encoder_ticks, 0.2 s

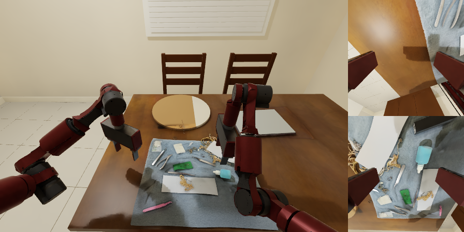R joints 151 -112 -74 -73 -31 128 83, 546 -197 112, 1 1 -100, -100 3 -1, 92. L joints -139 -90 142 -90 -43 118 -33, 553 202 111, -1 -1 -100, -50 -86 1, 92. Torso joints 502. Base. Camera 91 0 662, 79 0 -61, -1 -100 -1
3762,773,1205,1220,1690,3503,2987,92,467,1021,3661,1020,1561,3393,1670,92,502,0,0,2048

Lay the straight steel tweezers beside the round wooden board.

3762,773,1205,1220,1690,3503,2987,92,467,1021,3661,1020,1561,3393,1670,92,502,10,-1,2048
